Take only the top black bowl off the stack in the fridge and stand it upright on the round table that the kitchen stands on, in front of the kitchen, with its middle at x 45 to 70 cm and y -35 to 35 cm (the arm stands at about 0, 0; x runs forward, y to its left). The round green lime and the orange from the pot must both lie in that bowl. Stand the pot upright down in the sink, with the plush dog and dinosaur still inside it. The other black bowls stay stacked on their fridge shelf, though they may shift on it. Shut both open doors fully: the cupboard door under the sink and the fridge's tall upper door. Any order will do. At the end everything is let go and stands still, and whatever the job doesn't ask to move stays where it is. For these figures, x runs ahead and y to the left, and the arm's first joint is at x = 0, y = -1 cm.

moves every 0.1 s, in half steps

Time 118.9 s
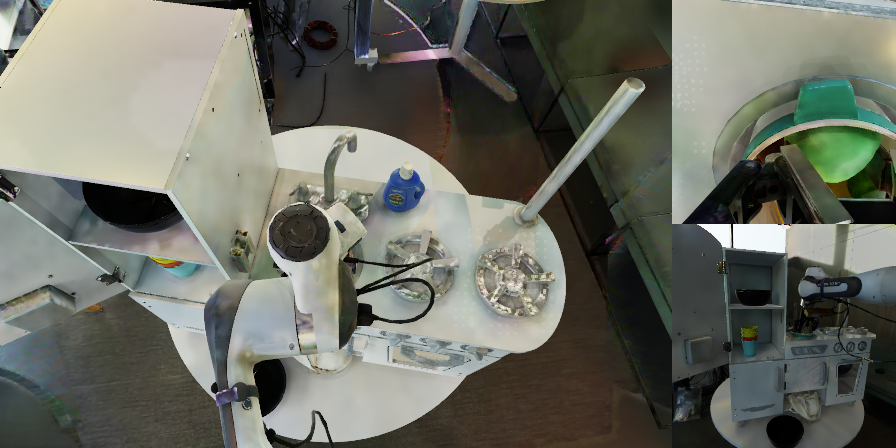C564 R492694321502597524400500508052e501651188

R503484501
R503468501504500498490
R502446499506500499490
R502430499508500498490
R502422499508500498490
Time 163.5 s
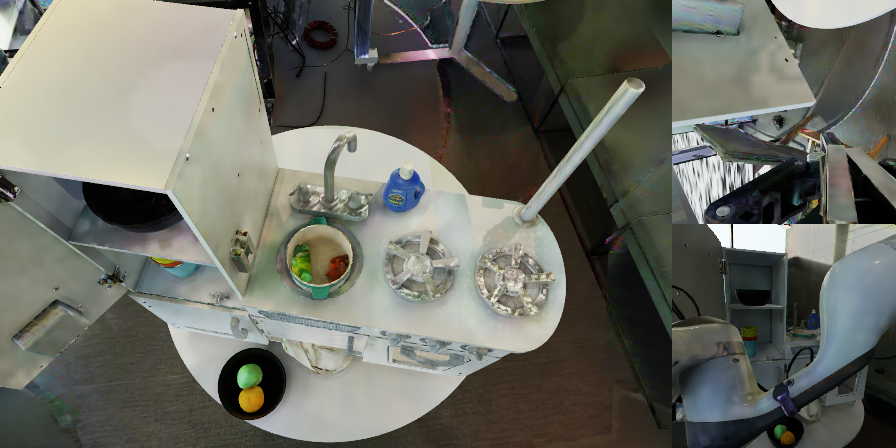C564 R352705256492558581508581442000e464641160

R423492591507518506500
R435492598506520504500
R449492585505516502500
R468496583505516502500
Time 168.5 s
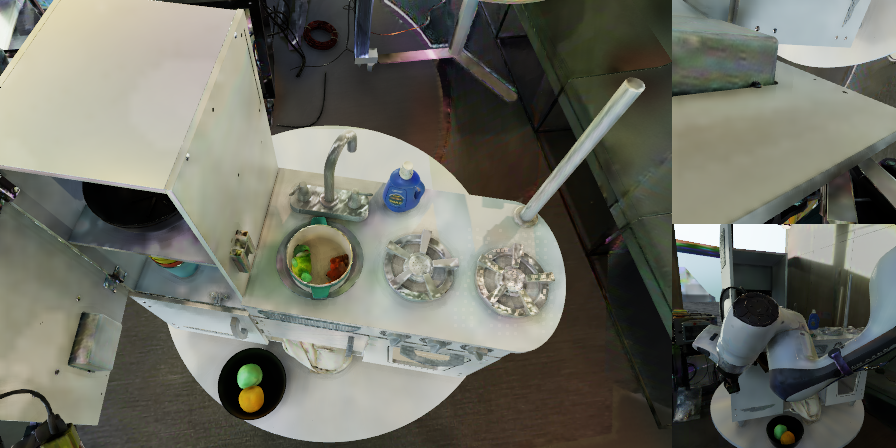C564 R385706265488569571514572432000e483630150

R601490480488488503500
R600488487490492502500
R600488493491496504500
R593486497491498504500
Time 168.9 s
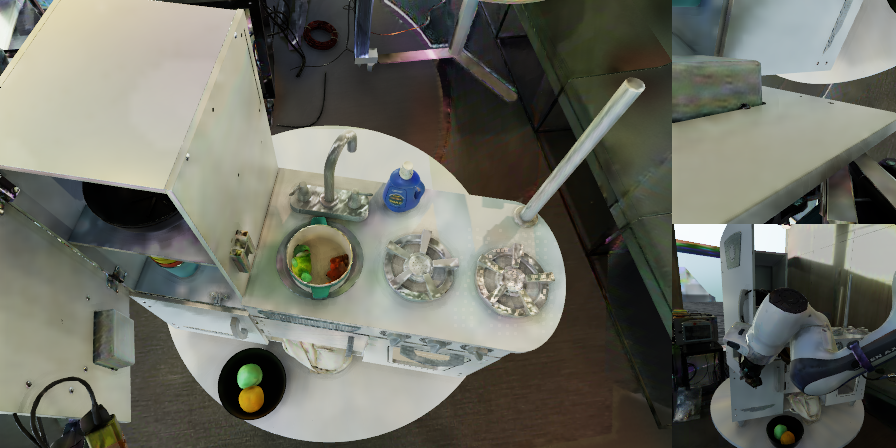C564 R400706264487574566518567429000e488628143

R594486507494500505500
R593484515496500506500
R585486518499502507500
R585486527502502508500
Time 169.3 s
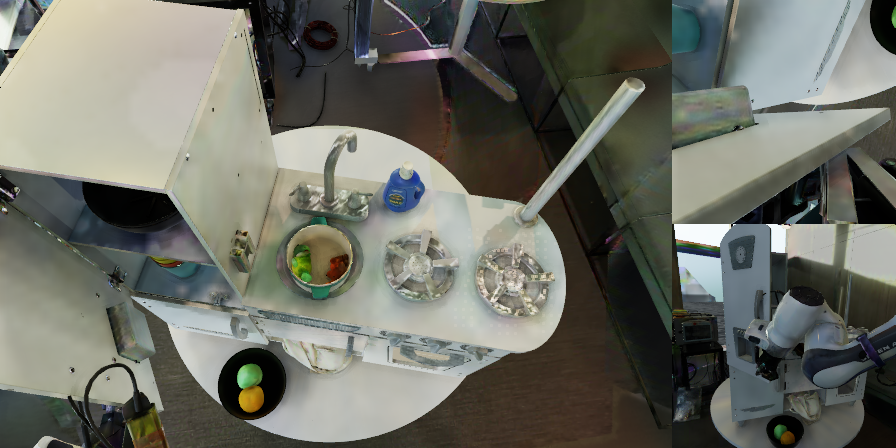C564 R415706267489576564518565426000e492627138

R584486534504504509500
R576484536506504508500
R576484544507504510500
R574484550509504509500
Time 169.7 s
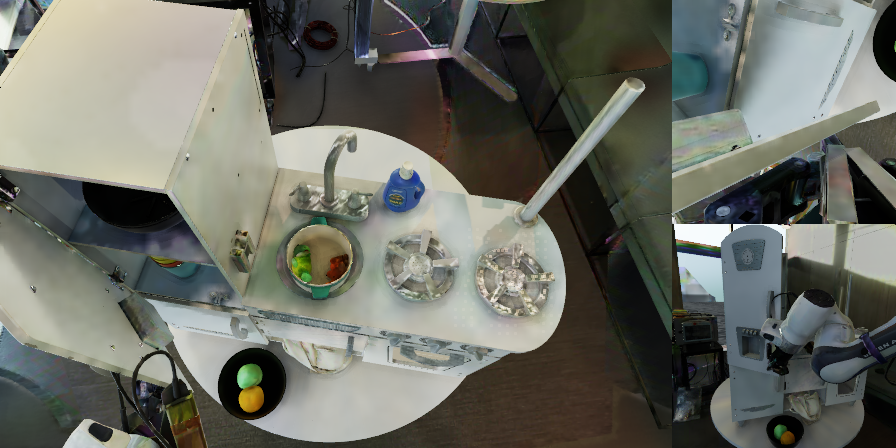C564 R427706273490575565515566426000e493626138

R568484552509502509500
R565484560510502507500
R561486571510502507500
R551488573510502507500
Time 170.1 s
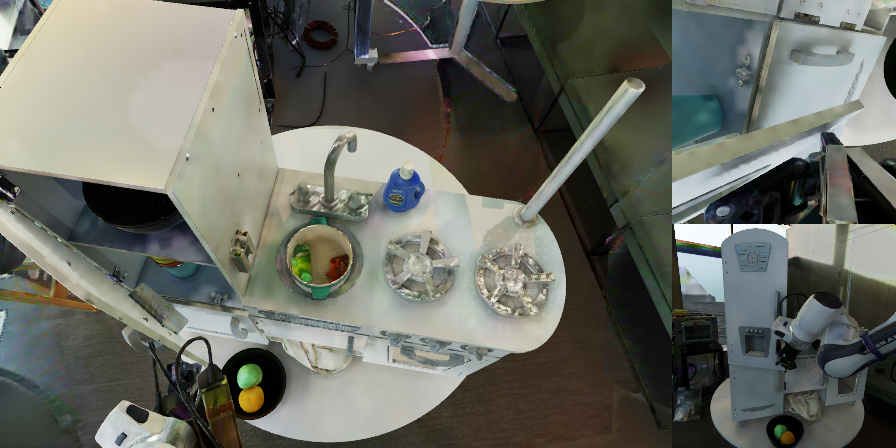C564 R437706279491573567513568428000e495626139

R545488583510502507500
R535488585510502507500
R527486582510502507500
R520486577509500505500
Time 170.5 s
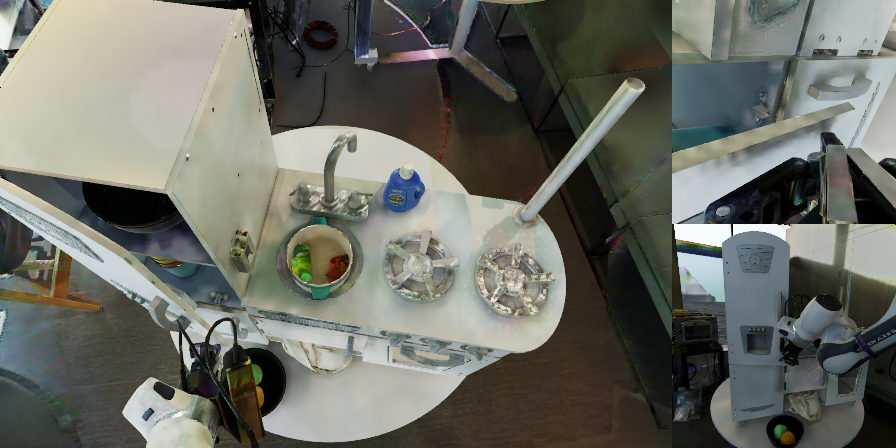C564 R445706288492572569510570429000e495627145

R511486563509500505500
R506484557509500505500
R506484550509500505500
R504482547508500507500
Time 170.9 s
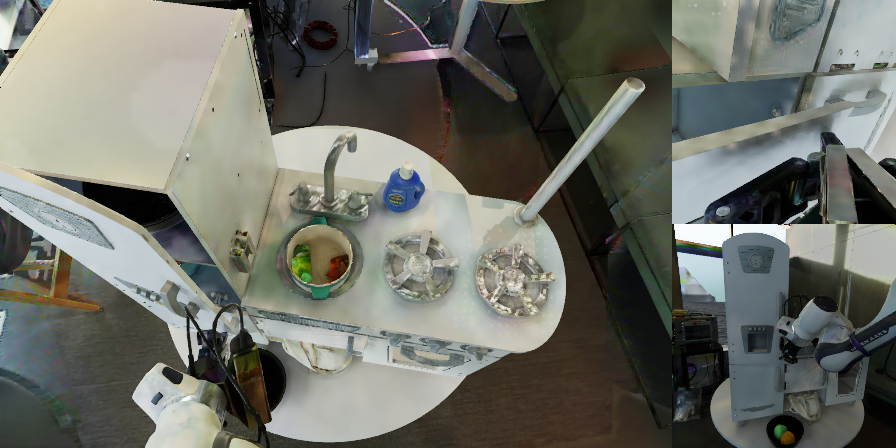C564 R447706293493571570511570430000e494628148

R505482544508502507500
R504484542508502507500
R504484542508502507500
R504484542509502509500
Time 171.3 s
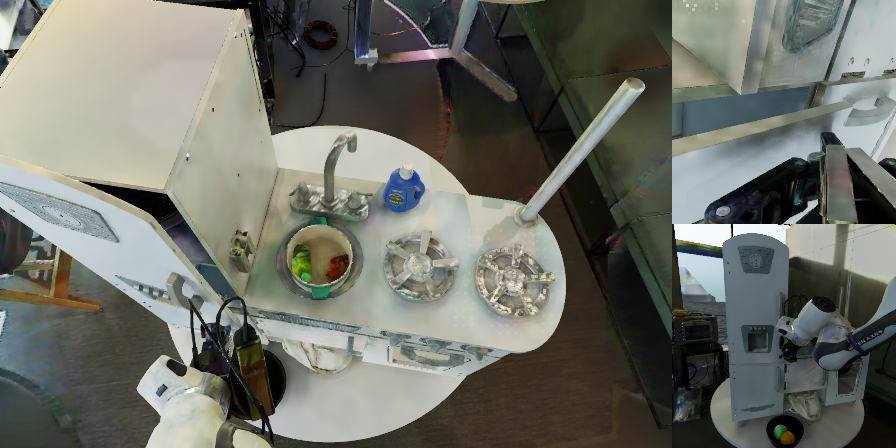C564 R448706296494570571511571431000e494629151

R502484537507502510500
R501484530507502510500
R498484525506502508500
R497484521506502508500
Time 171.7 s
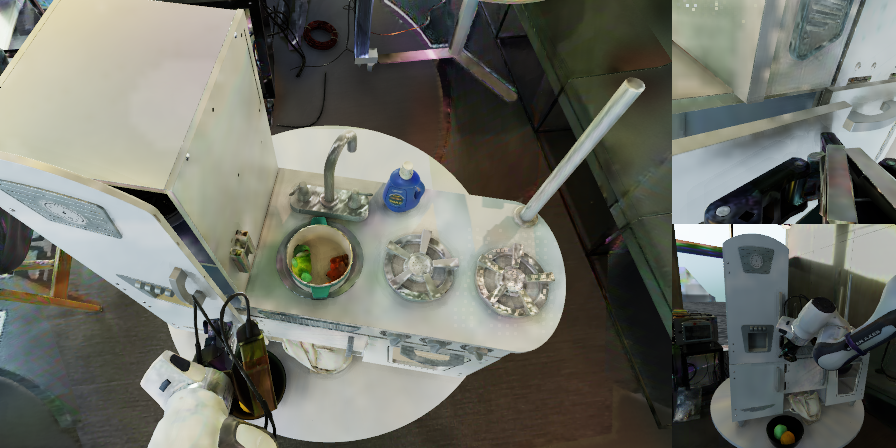C564 R449706298494570571511571431000e494629152

R497484521506502508500
R497484521506502508500
R498486519505500506500
R500492513
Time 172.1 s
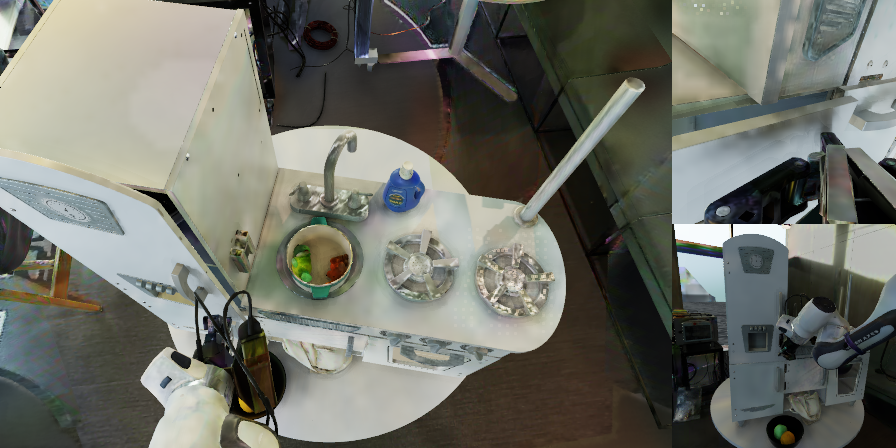C564 R448705300492568573509573432000e494629153

R499496507
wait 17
R503500501
R504500505
R504500509
R504500514
R506500517
R506500522
